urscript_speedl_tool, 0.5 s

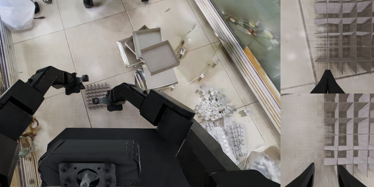R -158 905 221, -39 92 -6, -16 -1 99, 34. L -308 896 313, 38 92 6, 15 0 -99, 0. Camera 934, 0 95 30, 100 0 0

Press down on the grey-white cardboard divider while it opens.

speedl(in_tool([0.000, 0.001, 0.001, 0.00, 0.00, -0.01]), a=5) # right
rq_move(168) # right
speedl(in_tool([0.000, 0.000, 0.000, 0.00, 0.00, 0.00]), a=5) # left
rq_move(255) # left
